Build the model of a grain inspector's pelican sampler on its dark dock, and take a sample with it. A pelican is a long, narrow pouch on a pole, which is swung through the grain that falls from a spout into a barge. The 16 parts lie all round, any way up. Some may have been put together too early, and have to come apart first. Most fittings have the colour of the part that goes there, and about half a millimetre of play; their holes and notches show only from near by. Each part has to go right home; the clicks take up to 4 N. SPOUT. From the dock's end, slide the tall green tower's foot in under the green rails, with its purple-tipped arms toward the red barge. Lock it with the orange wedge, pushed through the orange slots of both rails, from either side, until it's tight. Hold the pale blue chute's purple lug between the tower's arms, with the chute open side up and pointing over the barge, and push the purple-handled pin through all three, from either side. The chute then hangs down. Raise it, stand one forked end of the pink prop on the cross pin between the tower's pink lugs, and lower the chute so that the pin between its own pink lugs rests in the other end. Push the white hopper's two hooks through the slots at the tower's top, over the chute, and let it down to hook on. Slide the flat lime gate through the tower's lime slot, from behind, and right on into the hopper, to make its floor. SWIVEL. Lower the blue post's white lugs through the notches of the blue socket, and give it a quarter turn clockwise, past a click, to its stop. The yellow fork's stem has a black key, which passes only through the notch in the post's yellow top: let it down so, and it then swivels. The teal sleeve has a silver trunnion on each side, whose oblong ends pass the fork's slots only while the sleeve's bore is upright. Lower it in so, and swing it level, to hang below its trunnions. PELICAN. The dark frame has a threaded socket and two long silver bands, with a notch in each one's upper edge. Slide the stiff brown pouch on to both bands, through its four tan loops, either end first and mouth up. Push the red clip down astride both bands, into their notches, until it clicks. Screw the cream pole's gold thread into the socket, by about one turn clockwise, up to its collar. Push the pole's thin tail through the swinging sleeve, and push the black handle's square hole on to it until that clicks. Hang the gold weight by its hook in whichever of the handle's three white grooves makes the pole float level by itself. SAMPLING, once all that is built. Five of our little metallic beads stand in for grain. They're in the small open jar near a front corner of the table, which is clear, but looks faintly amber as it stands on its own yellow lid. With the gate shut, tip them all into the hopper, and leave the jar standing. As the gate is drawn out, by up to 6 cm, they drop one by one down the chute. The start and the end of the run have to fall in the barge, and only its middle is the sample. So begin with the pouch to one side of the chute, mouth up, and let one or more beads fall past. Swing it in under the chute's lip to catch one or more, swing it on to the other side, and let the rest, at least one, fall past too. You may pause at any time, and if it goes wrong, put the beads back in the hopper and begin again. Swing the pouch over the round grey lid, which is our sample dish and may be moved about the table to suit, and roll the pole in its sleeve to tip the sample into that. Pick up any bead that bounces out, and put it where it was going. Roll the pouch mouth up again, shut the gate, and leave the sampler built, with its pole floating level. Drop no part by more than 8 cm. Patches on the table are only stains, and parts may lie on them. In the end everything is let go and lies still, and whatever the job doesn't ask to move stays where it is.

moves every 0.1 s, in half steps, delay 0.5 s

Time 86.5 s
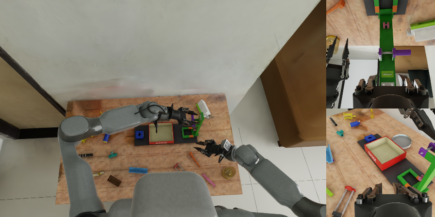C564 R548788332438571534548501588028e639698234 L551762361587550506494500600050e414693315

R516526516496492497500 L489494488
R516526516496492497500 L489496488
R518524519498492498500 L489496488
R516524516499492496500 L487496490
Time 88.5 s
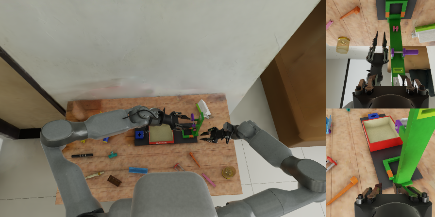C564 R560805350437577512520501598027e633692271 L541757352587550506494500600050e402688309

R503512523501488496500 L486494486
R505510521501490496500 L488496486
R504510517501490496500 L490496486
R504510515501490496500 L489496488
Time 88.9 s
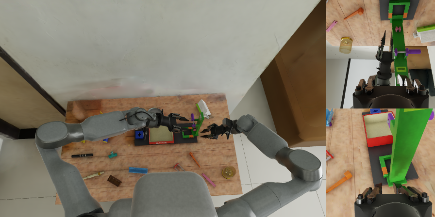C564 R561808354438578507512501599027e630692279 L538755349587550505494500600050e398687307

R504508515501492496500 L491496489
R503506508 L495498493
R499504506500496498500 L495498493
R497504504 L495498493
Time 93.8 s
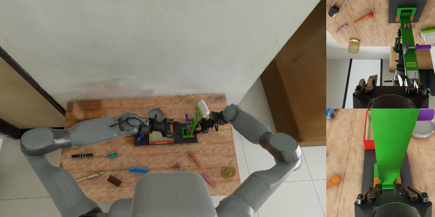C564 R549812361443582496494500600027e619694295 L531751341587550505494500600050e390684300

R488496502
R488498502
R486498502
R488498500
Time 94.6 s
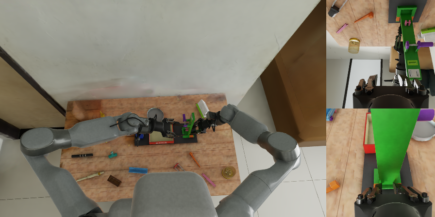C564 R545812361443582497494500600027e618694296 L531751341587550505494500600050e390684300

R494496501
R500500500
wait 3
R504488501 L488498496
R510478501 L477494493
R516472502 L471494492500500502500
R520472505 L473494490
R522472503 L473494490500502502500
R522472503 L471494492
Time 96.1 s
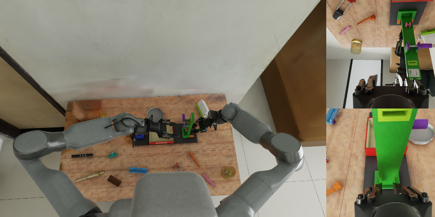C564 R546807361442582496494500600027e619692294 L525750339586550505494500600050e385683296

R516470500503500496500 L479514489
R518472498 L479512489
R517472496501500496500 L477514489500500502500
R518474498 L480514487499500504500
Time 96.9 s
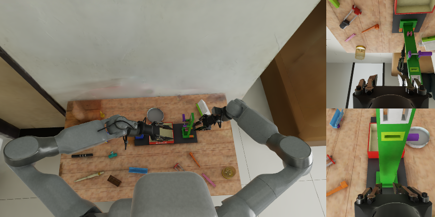C564 R550797361444583497493499600027e623687289 L517752336585553504496500600050e380682290

R504486484503494490500 L478516487
R506486487503494490500 L477516489499502504500
R504486484503496490500 L477516489
R504486484503496490500 L478516487
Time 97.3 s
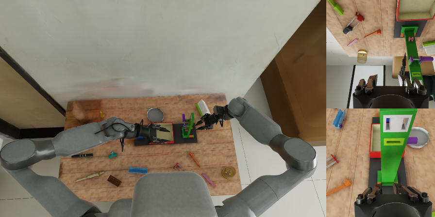C564 R552793360447584497492499600027e624685287 L512755333584554503496500600050e378683288

R503490490501496492500 L485512492
R503494492501496492500 L487512490500500502500
R502498488503496490500 L483514490501502504500
R498496484503496490500 L478518487
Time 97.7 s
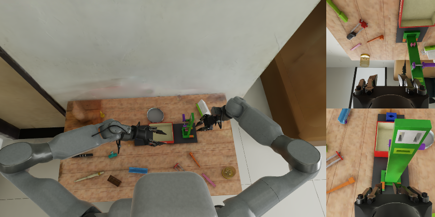C564 R552790357452588496487497599027e625683286 L508758331583556502497500600050e375683285

R500494484503494490500 L477516489
R502496486503494490500 L478516487500500502500
R500496486503496490500 L478518487499502504500
R498496484503496490500 L478518487
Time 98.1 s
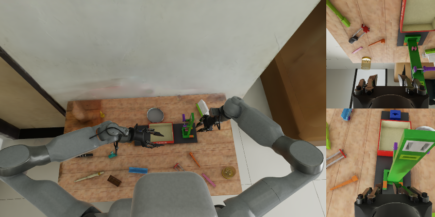C564 R551788355457590496484496599027e625681284 L505760329582557502498500600050e374684282

R501496490503496492500 L485510494
R501498492503496492500 L485510492500500502496
R501498490503496490500 L482514487
R496498485503494490500 L478516487500502502500
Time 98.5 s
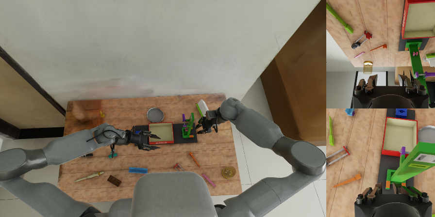C564 R551787351463593497480495598027e625679284 L500764327581559502498500600050e371684279

R498498486503494490500 L478516487e494496487
R498498486503494490500 L477516489499500504500
R498496486504494488500 L475518489
R498496486504494488500 L478516487502502502500
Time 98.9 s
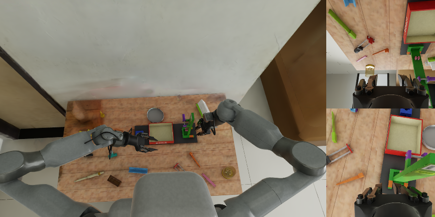C564 R550786349468595498476494597027e625678283 L496766325580560501499500600049e370684276

R499498492503496494500e500500500 L485512492
R499500492503498494500e500502500 L487510492500502502500
R500500488503498490500 L481514489
R496500481501494490500 L477516489500500502500
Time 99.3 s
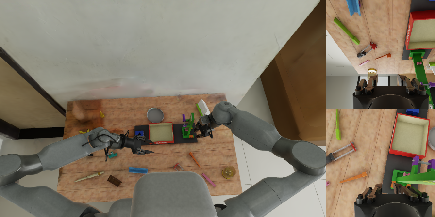C564 R549786346474597498472494596027e625676284 L492769323579561500500500600047e368684273

R496496485503494490500 L477516489499500504500
R500498486504494488500 L478516487
R498498486504494488500 L477516489
R498498486503494490500 L478518487500502502500
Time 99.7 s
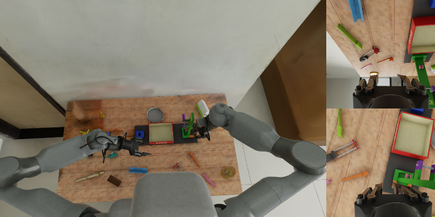C564 R548785344479598500469493595027e624675284 L489772321578563500501500600047e367685271

R499498492503496494500 L485512492
R499498492503496492500 L485512494
R501498490503496490500 L479514491502500502500
R498498486503494490500 L475518489
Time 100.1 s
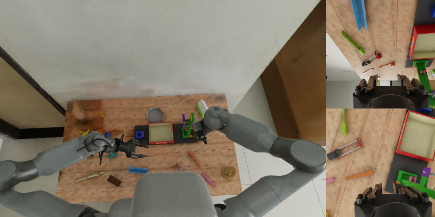C564 R547785341485599501465494594027e623674285 L484774319577564499501500600047e366685268

R498498486504494488500e478470513 L478516487499502504500
R498498486504494488500e476466517 L478516487
R498496488504494488500 L477516489
R498498488503494490500 L475518491500500502500
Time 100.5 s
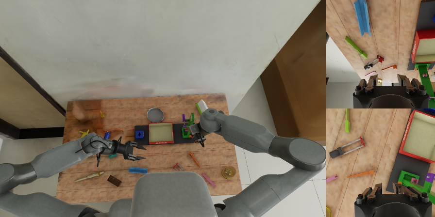C564 R546784338490599503461494592027e621671287 L480777316576565499502500600047e364686265

R499498492503496494500 L485512494
R501500492503496492500e479474509 L485512494500500502494
R501502492505496491500e472468514 L481514489500502502494
R500502488504494488500 L475516489499502504500
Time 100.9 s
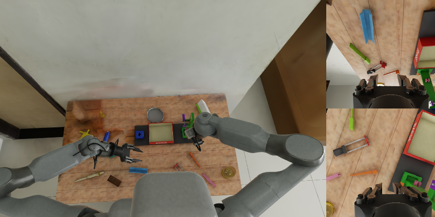C564 R545784335497600504457495590027e618667290 L476780314575566498503500600047e363687261

R498502486504494488500 L475516491
R498502486504494488500 L475516491
R496502485503494490500e461466517 L475518489502500502500
R496502487503494490500e455460516 L475518489
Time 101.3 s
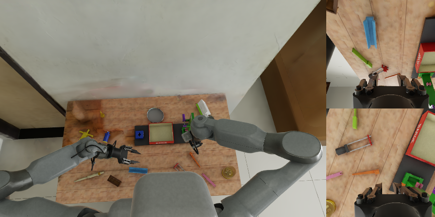C564 R544784333501600506454495589027e614664292 L473783312574567497504500600044e362688259

R505500495503496492500 L487512492
R503506496503496492500 L487512492500500502500
R503514494503496492500e461478519 L481516489499502504500
R502522488503494490500e448474523 L478520487
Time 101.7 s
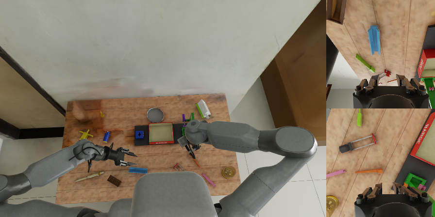C564 R543784330508599509450496587027e609659295 L468786310573569497504500600042e361689255

R508520489504496488500 L477520489500502502500
R503520490503496490500 L476520487499500504500
R502522488501494492500e432470523 L476520487
R506522489501494490500 L478518487500500502500
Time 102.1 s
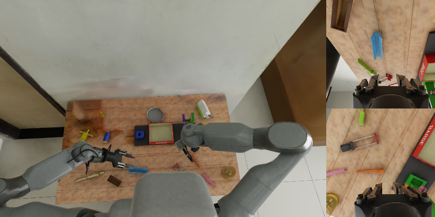C564 R542785328512599511448497585027e603655298 L465788308572570497505500600042e360689252

R508510497503496490500 L487512492
R506514499e452480510 L493514495
R508520501e455482508 L497518495
R511518508 L497520495500502502500
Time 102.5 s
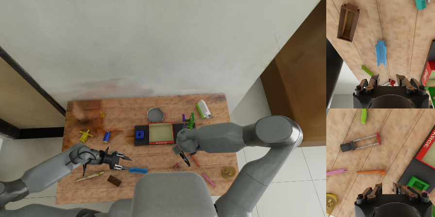C564 R541789326516598513445498583027e593651302 L460792306570571496505500600042e360690250

R511516508 L497518494
R507518505e463490507 L499514496
R507518505e451482505 L499514496
R513512510 L499514496
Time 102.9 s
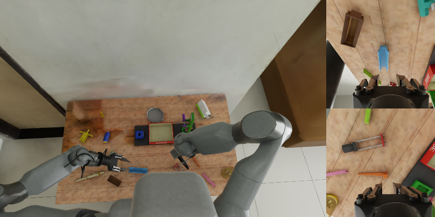C564 R541793324519597514443499582027e583647305 L458794304570572496505500600042e360691248

R511508510 L497514495
R507510505e467490504 L497512495
R505512505e461488503 L498510498
R511508508 L499510496500500502500
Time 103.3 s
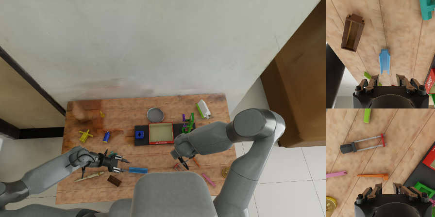C564 R542797324519597514443499582027e578646307 L458797304569572496506500600042e360691250

R507506509 L499510496
R507510505 L499510496
R505512505e477500505 L499510496
R507510505e473498504 L499510496
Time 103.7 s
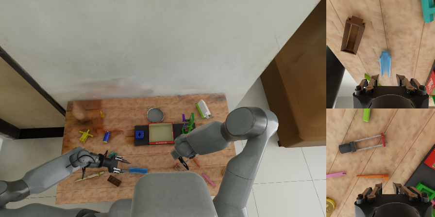C564 R542799324519597514443499582027e572645308 L457799303569572496506500600042e360691251

R509508507 L499512496
R507508507 L499512496
R505510505 L498510498
R505508505 L498508498
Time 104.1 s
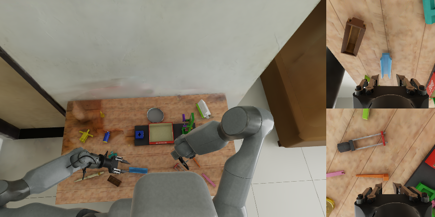C564 R543801325519597515443499582027e569644308 L457800303569573496506500600042e360691251

R507504505 L498506498
R505502505 L498504498
R505502505e490498501
R505502505e490498501
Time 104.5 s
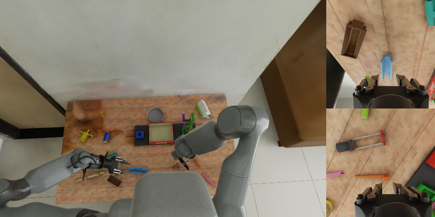C564 R543802325520597515442499582027e566645309 L457802302569573496506500600042e360691252

R505500505
R503498505
hold
hold
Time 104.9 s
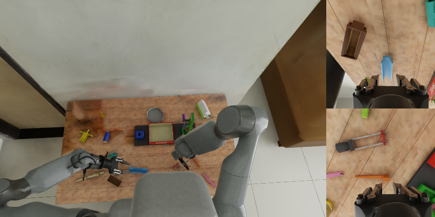C564 R543803325520597515443499582027e566645310 L457803302569573496506500600042e360691253

hold
hold
hold
hold
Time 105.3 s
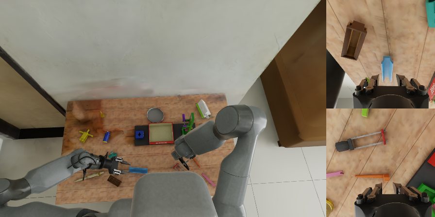C564 R544803326520597515443499582027e565646310 L457803302569573496506500600042e360691253

R502522502
R503538505
R506544497
R505528497
R505524497
R504524501
R506524499
R504520499
R504516499
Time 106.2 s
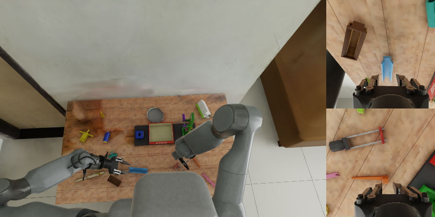C564 R544809327520597515443499582027e564650313 L457803302569573496506500600042e360691253

R502510498
R502508498
R502510498
R502514498
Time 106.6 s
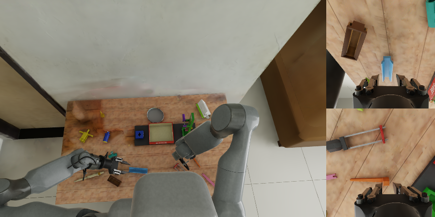C564 R545813327520597515443499582027e564653315 L457803302569573496506500600042e360691253

R502514498
R502510498
R502504498
hold
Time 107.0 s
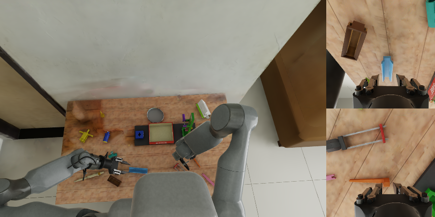C564 R545814327520597515443499582027e563655316 L457803302569573496506500600042e360691253

hold
hold
R500504498498500500472
R500506498498500500472
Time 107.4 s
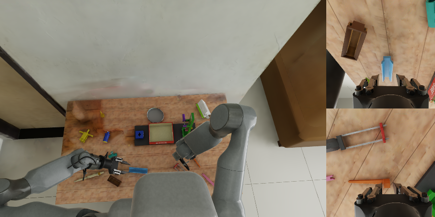C564 R546816328520597515443499582027e563656317 L457803302569573496506500600042e360691253

R500504498500500500483
R500504498500500500485
R501504496500500500485
R499504496498500500485
R499504496
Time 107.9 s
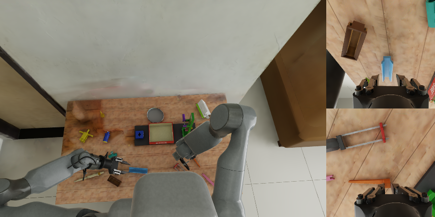C564 R546816328520597515443499582016e563657317 L457803302569573496506500600042e360691253

R499504496
R499504496
R499504496
R499504496
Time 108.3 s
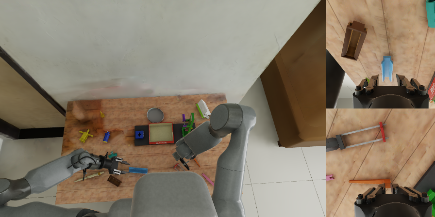C564 R546816328521597515443499582015e563657317 L457803302569573496506500600042e360691253

R499504496
R499484496500492500490
R501462496500484500490
R502464498500472500490
R503478505500464500490
R506488499500462500490e514486490
R506490501500462500490e525492491
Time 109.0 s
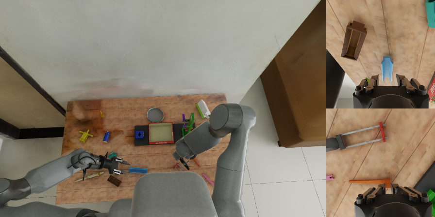C564 R546816328521597515442500582015e563656316 L457803302569573496506500600042e360691253

R505494495500464500490
R506496497500462500490
R505496497500462500490e523494493
R508496499500462498490e537498493
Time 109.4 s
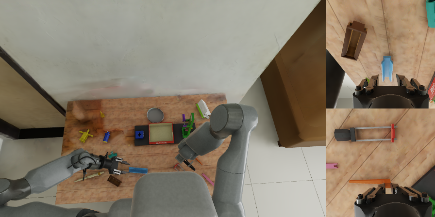C564 R545811328516597519426499567015e561650313 L457803302569573496506500600042e360692253

R505498497500464500490
R505498497500464500490
R506496499500462500490e523494491
R506496499500462500490e536498491
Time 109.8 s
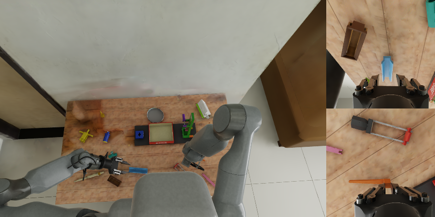C564 R546810328510597523410499543015e563648312 L457803302569573496506500600042e360692253

R506498499500466500490
R506498499500464500490
R506498501500462500490e528496490
R508498501500462498490e540500489
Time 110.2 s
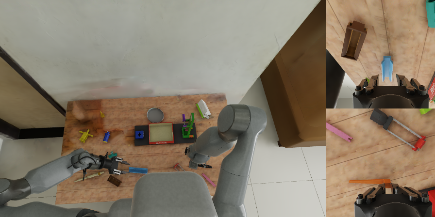C564 R546810327503597525401499516015e566647311 L457803302569573496506500600042e360692253

R505498505502466500490
R503498505502464500490
R506498503500462500490e526498489
R508498503500462500490e536500489
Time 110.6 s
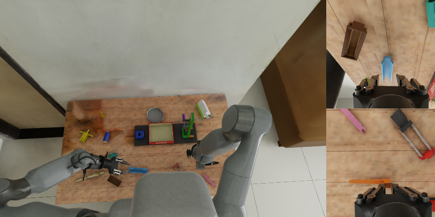C564 R546810327496597524401499488015e569646309 L457803302569573496506500600042e360692253

R505498509502466502490
R505498507502464500490
R507498505500462498490e521500493
R507498505500462498490e532502490
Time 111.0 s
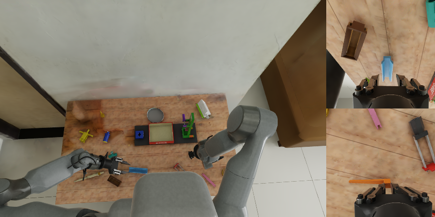C564 R546810326489597522408499460015e573646308 L457803302569573496506500600042e360692253

R499498508502464502490
R501498506502464502490
R505500505502462500490e515504496
R505500505502462500490e523506495
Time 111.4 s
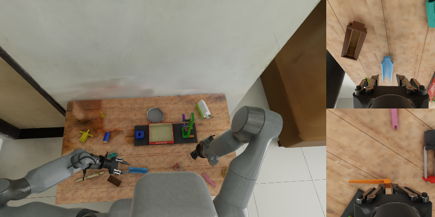C564 R547810326483597518423498436015e576645307 L457803302569573496506500600042e360692253

R501500506502464502490
R501500506500464500490
R506502503500462498490e512508500
R504504503500460500490e520510499
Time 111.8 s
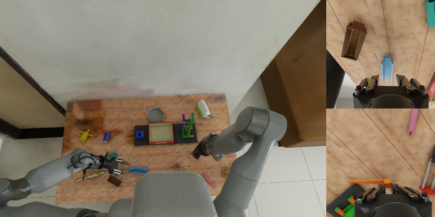C564 R547810326478597513444498417015e579646306 L457803302569573496506500600042e360692253

R497504504502464502490
R499504504502464502490
R500506502500472500490e514514502
R505510505500482498490e524518501
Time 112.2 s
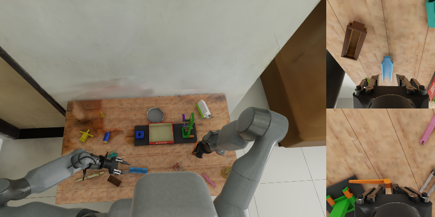C564 R548810326475597506469498405015e580646306 L457803302569573496506500600042e360692253

R495510505500488502490
R498510502500488502490
R498508502500492502490
R498504500e518510498
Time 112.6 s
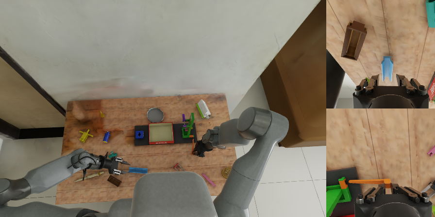C564 R548811326474597500495499400015e582648307 L457803302569573496506500600042e360692253

Re519508496
R496500501
hold
hold
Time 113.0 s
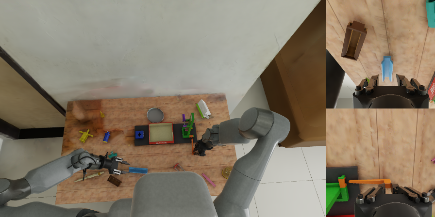C564 R549812326474597497505499400015e584651307 L457803302569573496506500600042e360692253

hold
R499502508
R499504510
R498504512502498502490
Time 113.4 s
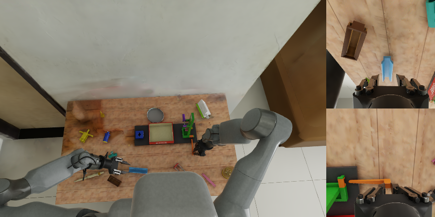C564 R548813326474596497506498400015e586652307 L457803302569573496506500600042e360692253

R499504508e523512495
R501502508e527512494
R497500508
R499500508
R501500508
R499500504
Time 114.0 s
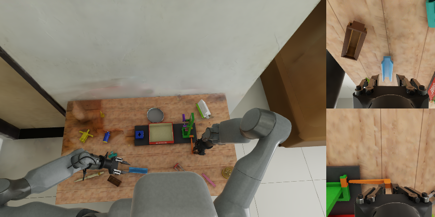C564 R548813328473596497507499400015e586653307 L457803302569573496506500600042e360692253

Re510504497
Re510504497
hold
hold
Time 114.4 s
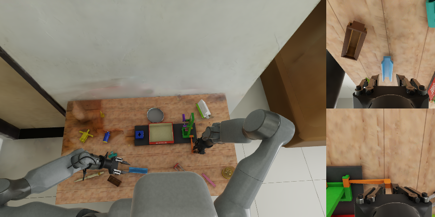C564 R548813330473596497507499400015e589654307 L457803302569573496506500600042e360692253

R499500504
R501500508
R500500512
R499500510
